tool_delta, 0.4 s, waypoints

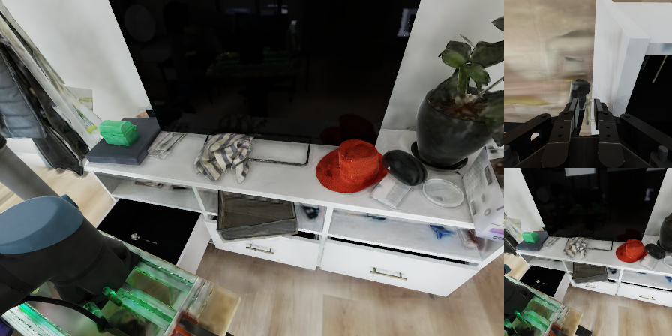R -812 913 456, 44 90 -7, 26 -5 97, 20. Camera 692, -7 70 71, 99 10 0

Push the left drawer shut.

R503620508489516505501
